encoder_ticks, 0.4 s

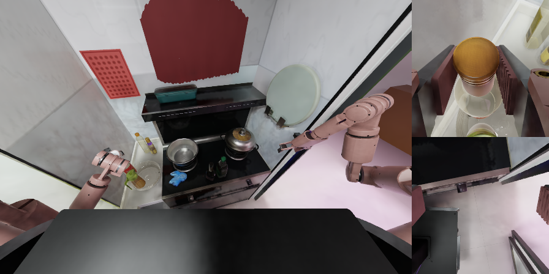R joints -72 54 120 -129 56 136 23, 436 -438 397, 30 0 -95, 4 -100 1, 81. L joints -82 -97 110 -128 46 101 -60, 461 553 309, 50 49 -71, 69 -72 -1, 29. Torso joints 352. Base. Camera 59 -1 904, 69 0 -72, 0 -100 0
1230,2661,3417,577,2681,3599,2312,81,1110,940,3300,597,2570,3194,1369,29,352,0,0,2048

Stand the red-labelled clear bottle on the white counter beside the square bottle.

1230,2661,3417,577,2681,3599,2312,81,1076,944,3305,561,2573,3253,1406,0,352,0,0,2048
